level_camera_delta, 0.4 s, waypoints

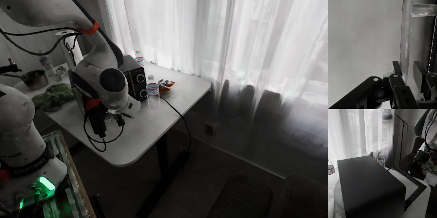R -244 525 629, -25 82 52, -37 -57 73, 22. Camera 627, -4 62 78, 100 7 0

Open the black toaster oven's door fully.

R515543497514498509501
